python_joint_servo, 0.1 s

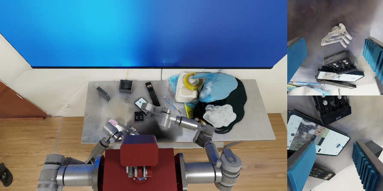R joints 146 -87 14 83 38 -68 93, 444 -45 108, 38 37 -85, 19 86 47, 44. L joints -84 -107 144 -112 -157 -97 -12, 303 56 65, 36 -21 -91, 53 85 1, 65. Camera -36 -6 1311, 44 -2 -90, -2 -100 1
right.servo_j([2.544, -1.517, 0.238, 1.452, 0.658, -1.187, 1.631])
right.gripper.move(0.044)
left.servo_j([-1.466, -1.865, 2.515, -1.948, -2.740, -1.691, -0.207])
left.gripper.move(0.065)

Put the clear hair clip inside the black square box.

right.gripper.move(0.045)
left.servo_j([-1.469, -1.866, 2.505, -1.929, -2.746, -1.669, -0.205])
left.gripper.move(0.066)
